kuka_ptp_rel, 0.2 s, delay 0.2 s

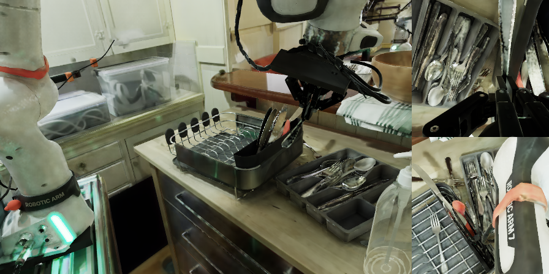R joints -20 19 -6 -101 25 115 -63, 604 -189 261, 10 34 -94, -45 86 26, 8. Camera 180 -647 504, 31 85 -43, 92 -39 -11

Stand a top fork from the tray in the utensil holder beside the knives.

PTP_REL {A1 -0.85, A2 -1.28, A3 -0.11, A4 -1.61, A5 1.08, A6 -0.61, A7 -3.35}
GRIP(0.0)
